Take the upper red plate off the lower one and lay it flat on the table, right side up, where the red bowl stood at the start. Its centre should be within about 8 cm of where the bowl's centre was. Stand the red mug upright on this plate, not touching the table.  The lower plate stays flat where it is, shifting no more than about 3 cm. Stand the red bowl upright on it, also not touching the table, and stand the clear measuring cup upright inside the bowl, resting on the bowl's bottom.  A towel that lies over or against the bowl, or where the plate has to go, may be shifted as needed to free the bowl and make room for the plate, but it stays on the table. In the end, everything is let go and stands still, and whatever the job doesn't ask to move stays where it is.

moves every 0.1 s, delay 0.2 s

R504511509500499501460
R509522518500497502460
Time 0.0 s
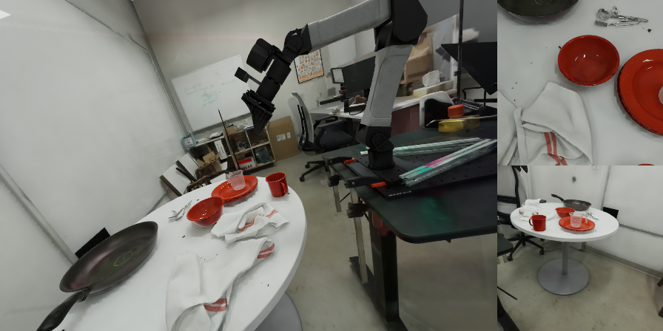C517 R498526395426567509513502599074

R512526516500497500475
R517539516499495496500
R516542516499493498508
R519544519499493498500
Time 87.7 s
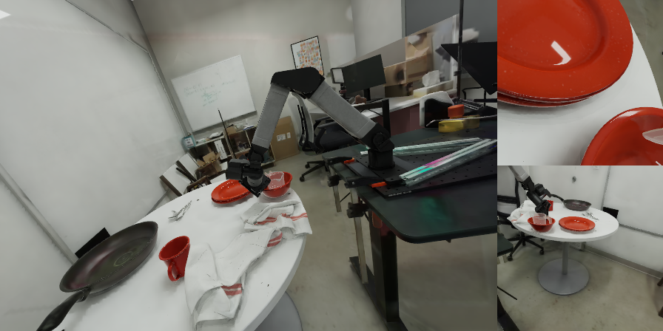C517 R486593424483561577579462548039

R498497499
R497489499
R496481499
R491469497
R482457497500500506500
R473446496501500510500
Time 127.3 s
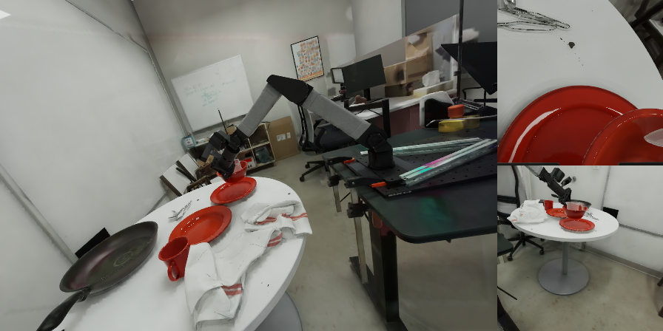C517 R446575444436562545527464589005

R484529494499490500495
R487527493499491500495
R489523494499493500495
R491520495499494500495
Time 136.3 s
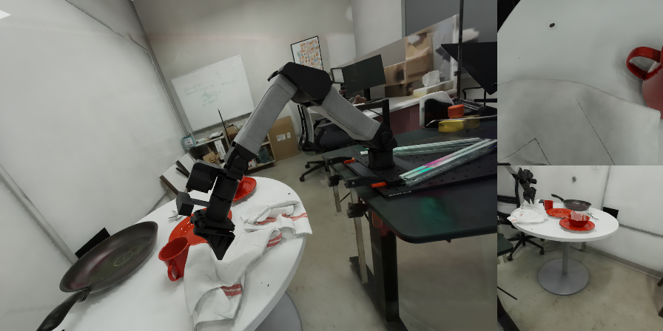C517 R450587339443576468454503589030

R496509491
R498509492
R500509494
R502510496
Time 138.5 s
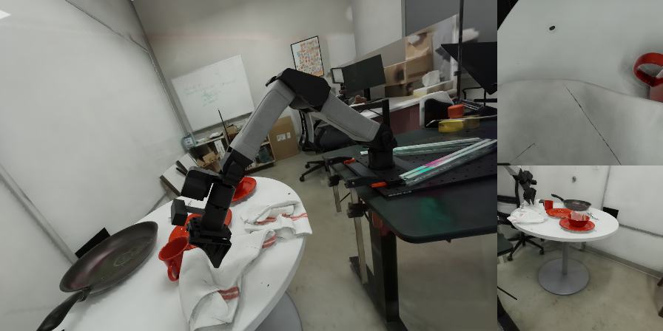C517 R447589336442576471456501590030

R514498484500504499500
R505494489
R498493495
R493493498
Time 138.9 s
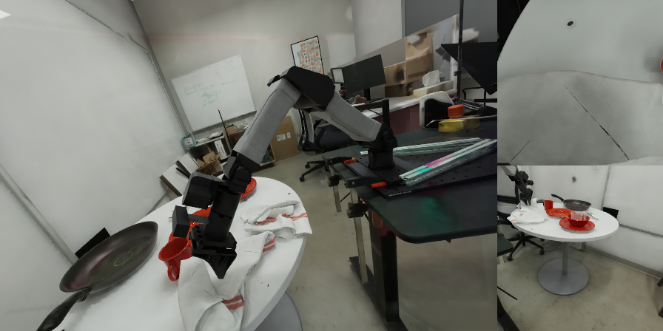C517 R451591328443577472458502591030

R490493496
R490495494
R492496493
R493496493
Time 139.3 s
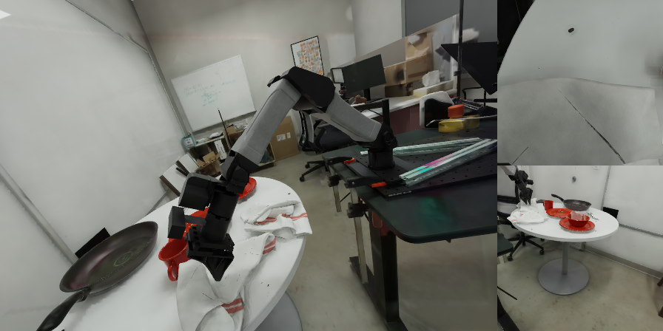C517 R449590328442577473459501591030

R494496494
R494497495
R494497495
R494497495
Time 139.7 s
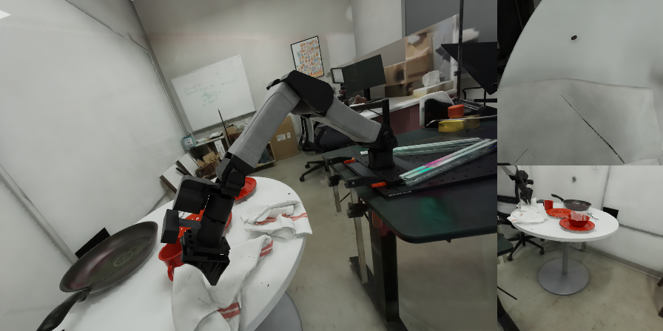C517 R447590326442577473459501591030

R496497497
R498497498
R499497500
R499497500
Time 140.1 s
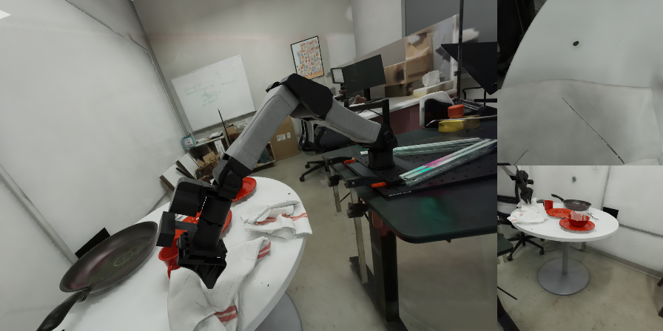C517 R446590324442577473459501591030

R500497500
R499497500
R499497500
R500497500
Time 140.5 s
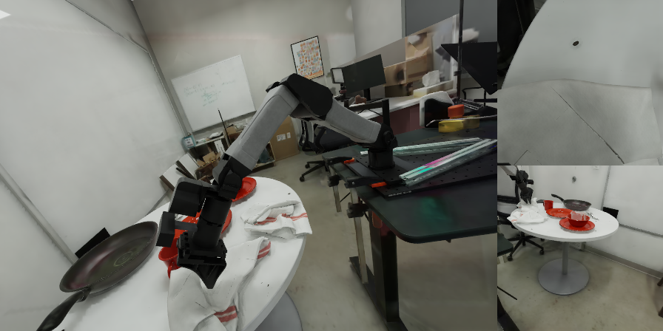C517 R446590324442577473460501591030

R499497500
R500498500
R500498500
R500498500
R500498500
R500498500
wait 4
R499498503500502500500
R497498505500505500500
R496499507500507500500
R495499509500509500500
R494499511500509500500
R494499512500510500500
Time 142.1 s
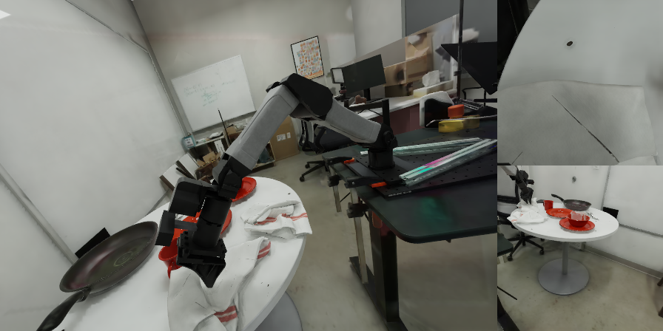C517 R446590325441577476464501593030

R493499512499510501500
R492499512499510501500
R492500513500510500500
R492500513500510500500
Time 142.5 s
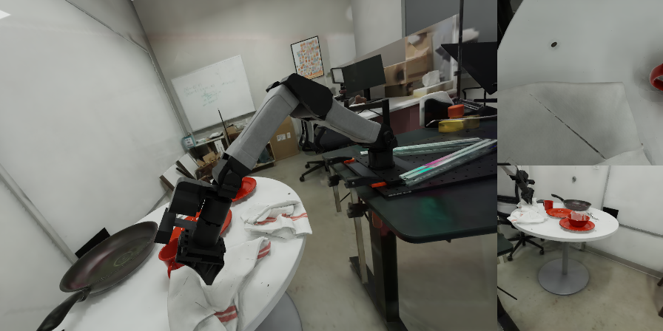C517 R445590327439577481471501596030

R493501511500508500500
R495504510500505500500
R497506510500503499500
R497506509
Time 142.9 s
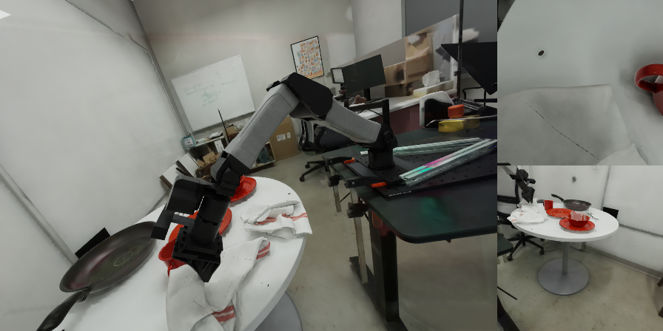C517 R444588328437576485478502598030

R497506509
R497506509
R497506508
R498505507
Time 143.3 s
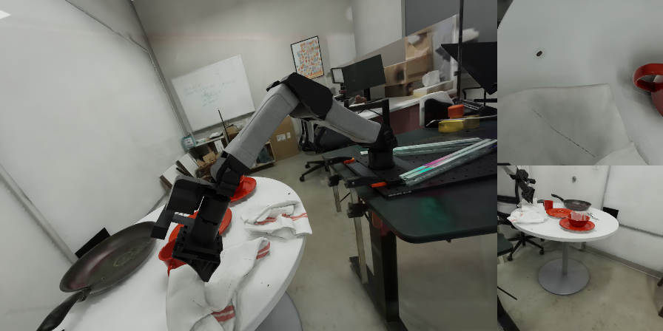C517 R444588328437576485479502598030

R499505504
R500503501
hold
hold
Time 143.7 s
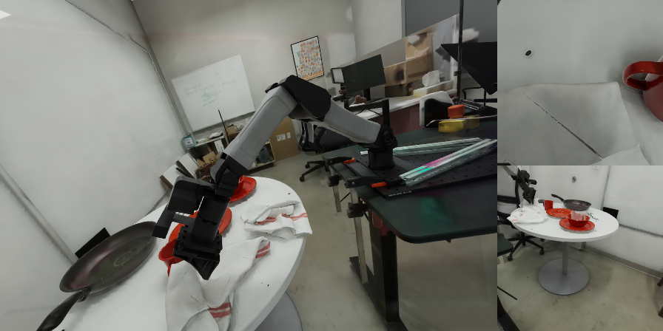C517 R443589331438577486480502598030

R500498498
R500498498
hold
hold
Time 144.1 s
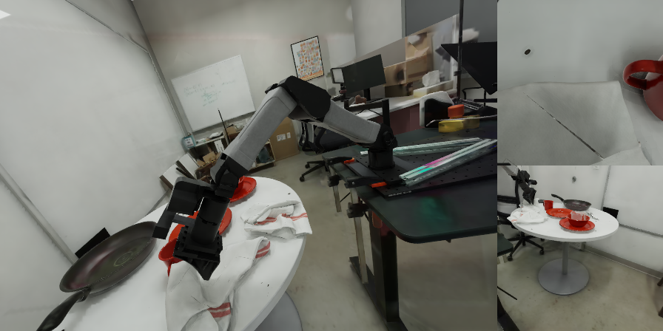C517 R443590331438577486480502598030

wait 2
R500500502500503500500
R500500505500507500500
R499499507500510501500
R498499508500511501500
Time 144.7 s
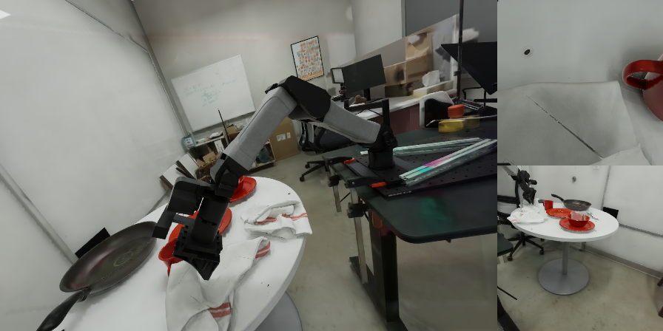C517 R443590331438577487481502598030

R499499509501512500500
R499499510501512500500
R498498507500509501500
R499498504500506501500
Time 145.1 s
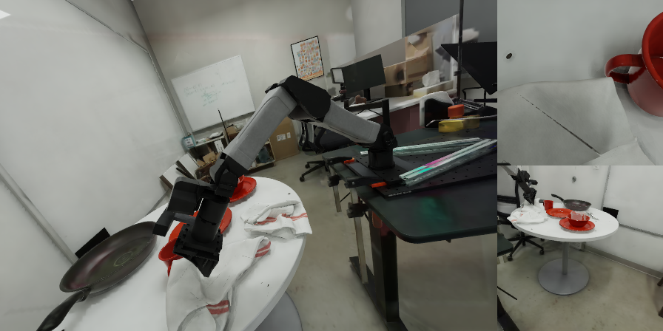C517 R443589333437577493491501600030

R500497502500503500500
R501495502
R500491501
R500488500
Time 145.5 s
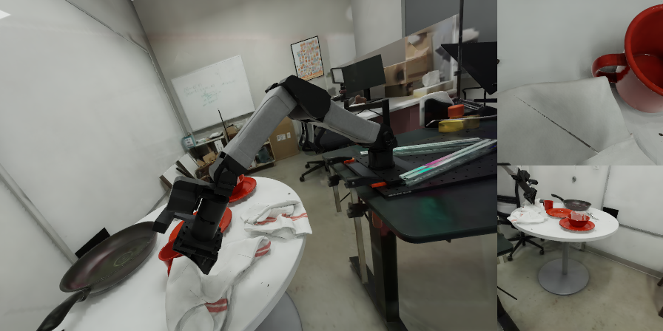C517 R443589334437577497497501600030

R500482500
R499476499
R499468499499501503500
R497459498499501504500
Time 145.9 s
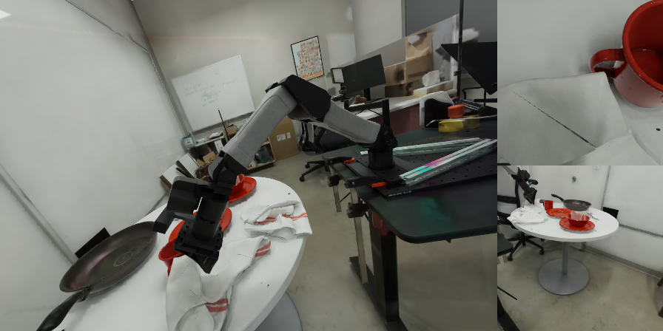C517 R444589335439579498497500600030

R496450497499501505500
R493442496498500507500
R492447496497500508500
R492453496497500508500
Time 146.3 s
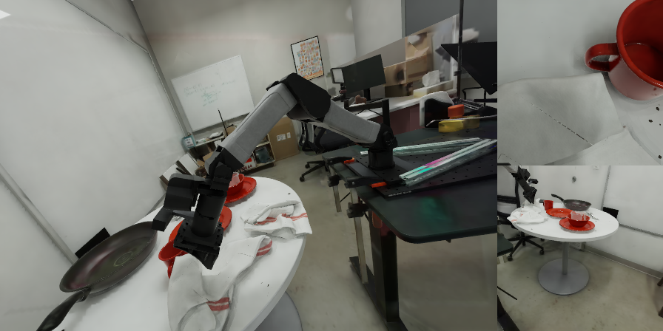C517 R445586336442581500498498600030

R494461496498500507500
R496467497498500506500
R497469497498500506500
R497470497498500506500
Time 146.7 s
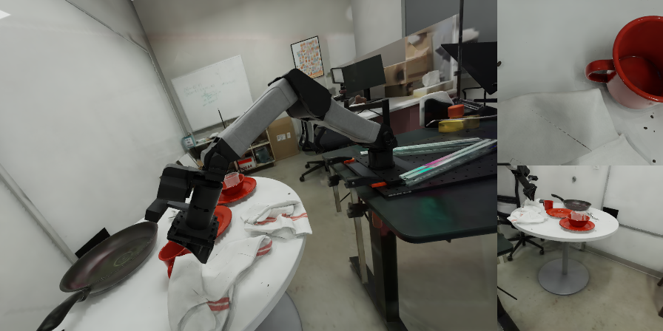C517 R444582335440580499498499600030

R497472498498500505500
R498481499499500504500
R500494500
R501505500
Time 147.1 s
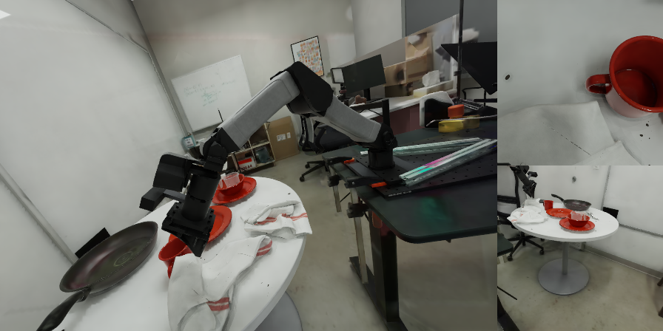C517 R443574335436577498498501600030

R502508500
R502508501
R502508500
R503509501
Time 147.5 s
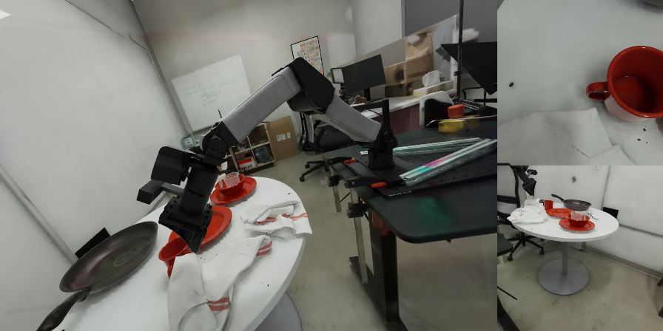C517 R442572335435576498498501600030

R503508501
R502507501
R501505500
R501505500
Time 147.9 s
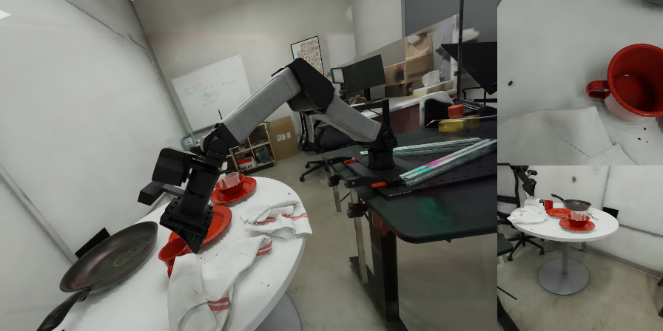C517 R443573335435576498498501600030

R501504500
R499497507500501500500
R496489515500501502500
R490486526500502506500
R484483538500504511500
R486479535501503510500
R485478537501503511500
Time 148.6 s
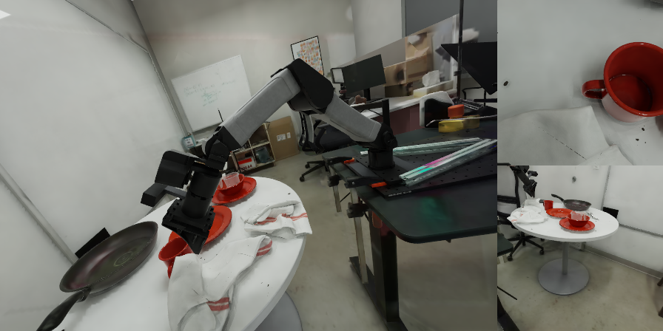C517 R442574338434575499499501600030

R484479533501503513500
R486483532502503513500
R492486526502502508500
R493487524502501506500
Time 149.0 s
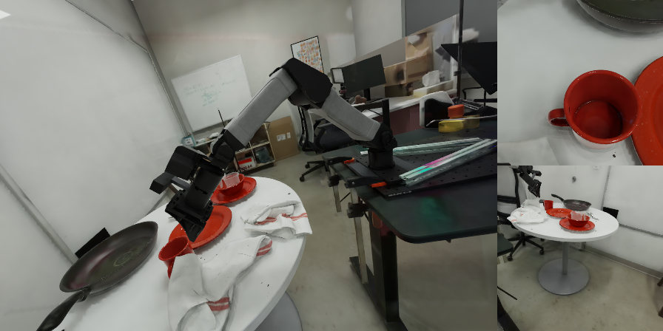C517 R436573348425566501504502600030

R492484520502501506500
R491482519501501507500
R491482519501501507500
R493482517501501506500
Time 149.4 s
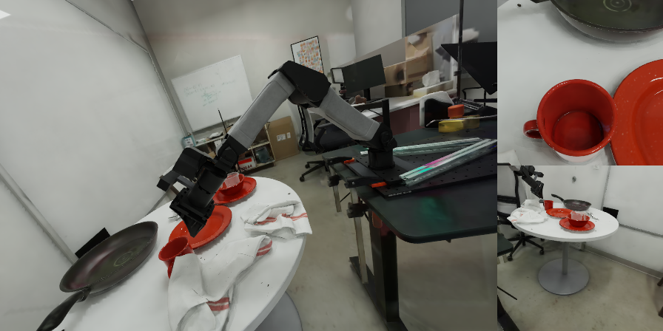C517 R434574354422562504506501600030

R494482515501500505500
R494482514501500505500
R493482513500500505500
R493482514500500505500
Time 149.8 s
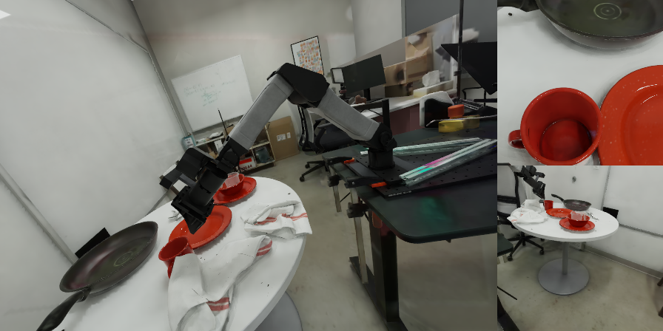C517 R432574358420559506508501600030

R495483511500500505500
R497484507500499504500
R498484504
R497482503500499503500
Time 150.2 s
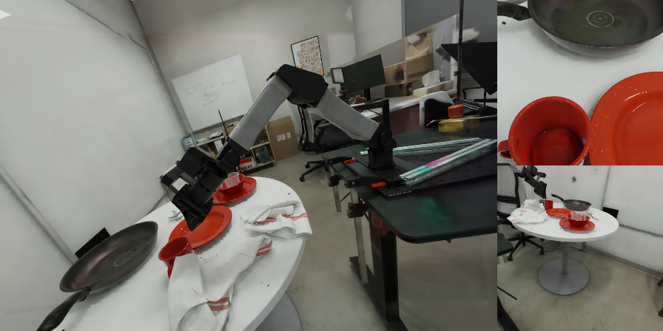C517 R431574361418557507509501600030

R497481503500499503500
R496481503500499503500
R497483503500499503500
R497487503
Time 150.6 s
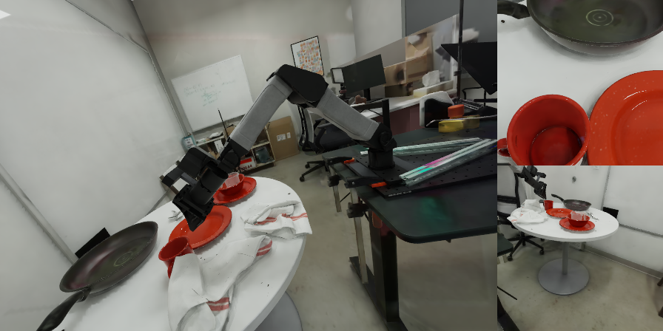C517 R431573361418557507509501600030

R498493501
hold
R499501498
hold
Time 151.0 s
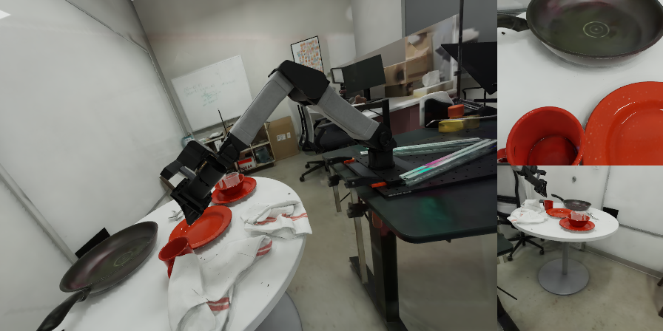C517 R430569363417555507509500600030

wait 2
R485505500
R471510502
R471511502
R473531506501500497500
R473545507501500494500
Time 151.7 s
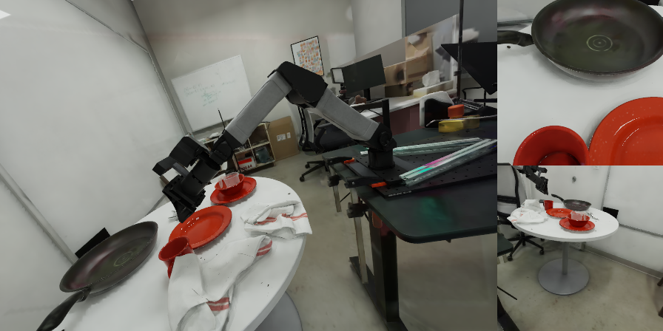C517 R423563362414550506508502600030

R472546506501500494500
R479547505501500495500
R485543503501500496500
R489541502500500497500
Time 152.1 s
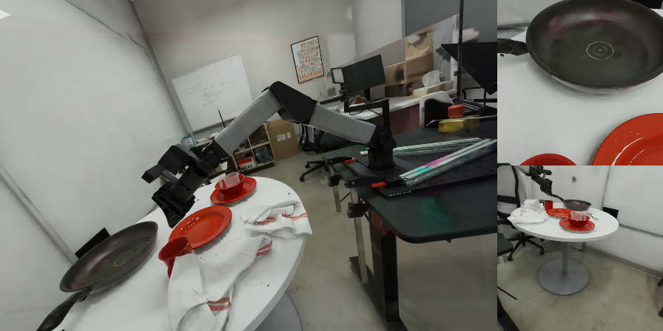C517 R414570364415553507509501600030

R492541502500500496500
R495538503501500496500
R497537503501500496500
R499536503501500496500
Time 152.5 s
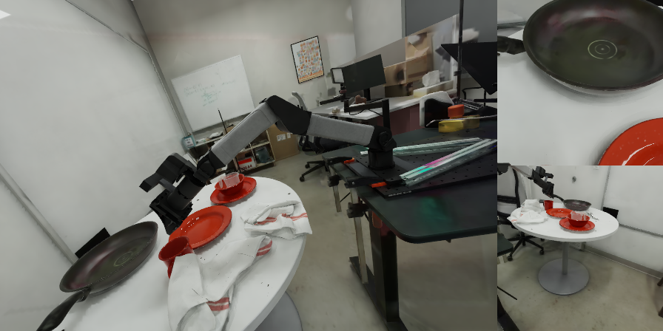C517 R411574363415552506508502600030

R500536503500500496500
R500537503500500496500
R499537503500501497500
R499537503501501497500
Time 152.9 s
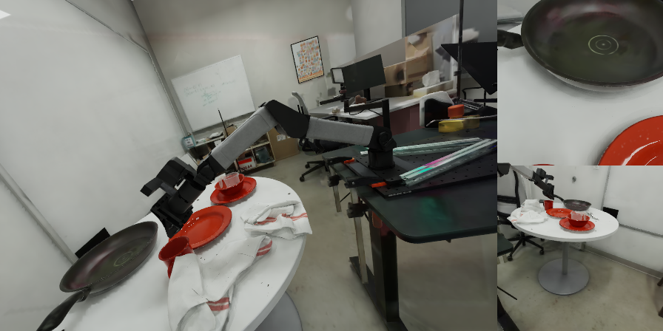C517 R411577364415553506508502600030

R500534502501501497500
R500531502501501497500
R500528502
R500527502
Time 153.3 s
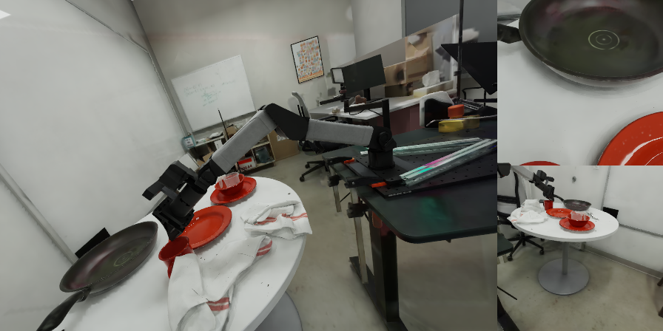C517 R410579364416553506508501600030

R500526502
R500527502
R502525502501501497500
R502517502
R500506501
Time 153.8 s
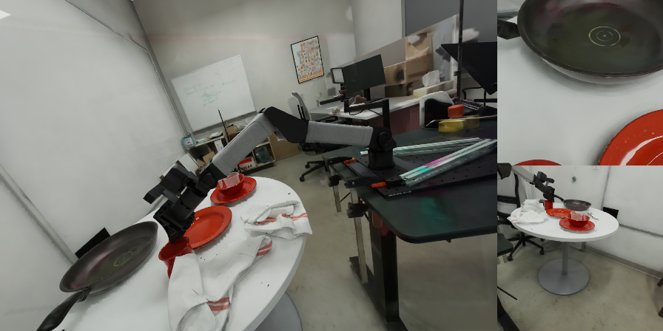C517 R410585364417555506508501600030

R499497501
R499497501
R499497501
R499497501
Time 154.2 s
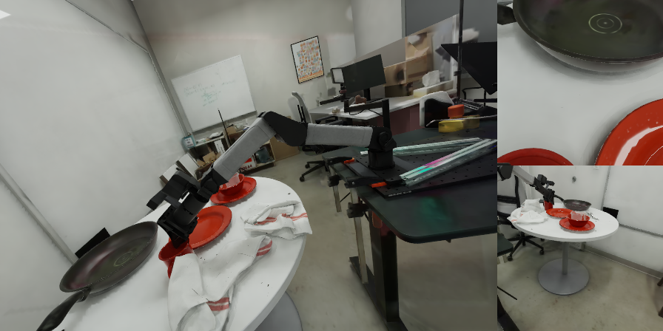C517 R411587364417555506508501600030

R499497501
R500498501
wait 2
R500499501500500500470
R500499500500500500470
R500499500500500500485
R500499501500500500492
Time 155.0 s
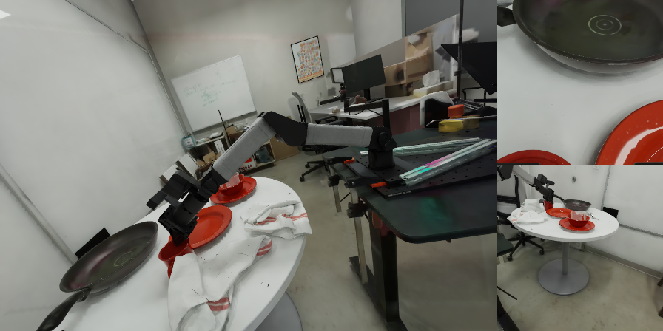C517 R410586364417555506508501600008

R500499500500500500492
R500499500500500500492
R500490500
R500480498
R501467500500501500492
R501454502499502501492
R500453508499503503493
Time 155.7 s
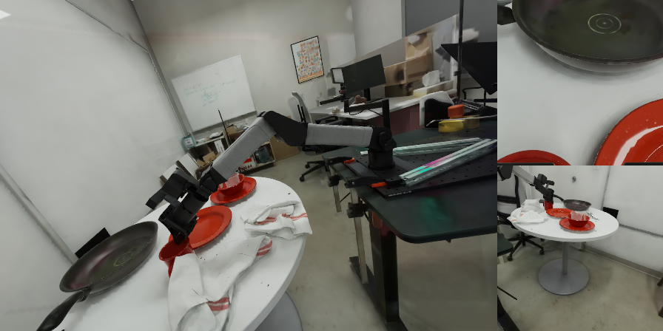C517 R411586364418557506508500600008

R499452512499504506493
R497452515499504507493
R499453517499504506493
R500458516499504506493
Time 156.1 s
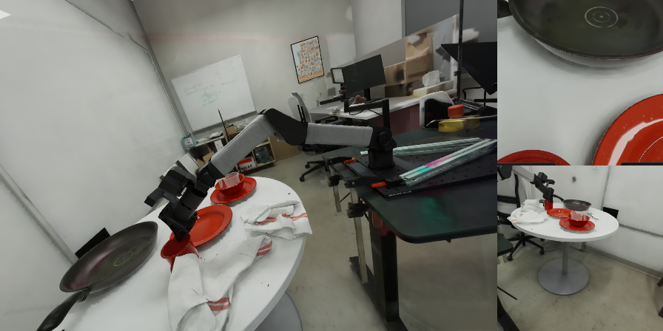C517 R413584365420560508509499600007

R502465513499503504493
R504471510499502503494
R504472507499502503494
R504471506499501503494
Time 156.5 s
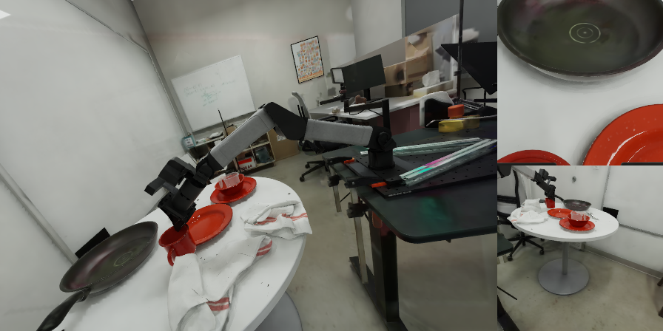C517 R412578370419558510512499599007

R502469503499501504494
R501468502498501505494
R501469500498501505494
R501470499499500504494
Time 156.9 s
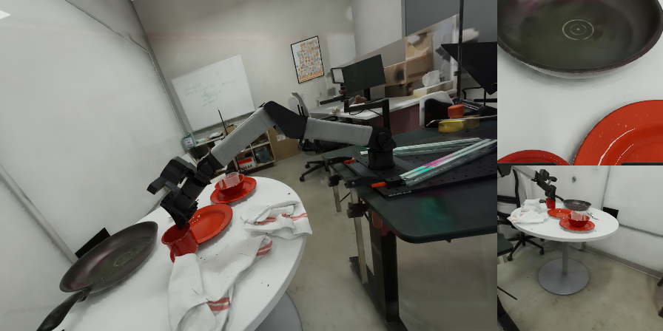C517 R413578373420558512514499599007

R500471499499500504494
R500471499499500504494
R500473499499500504494
R500479499499500503494
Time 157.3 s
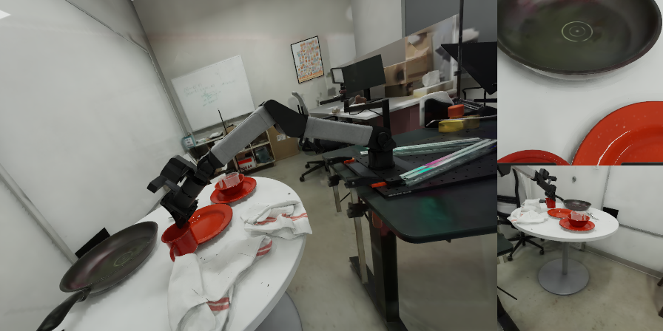C517 R413577373419558512514499599007

R500490499
R501502499
R501509499
R501509499
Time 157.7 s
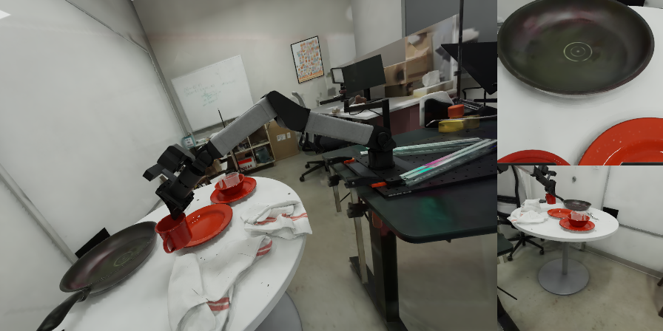C517 R412568373417554511514500599007

R501508499
R501508499
R501508499
R500507499
R500507499
R500507499
R500506499
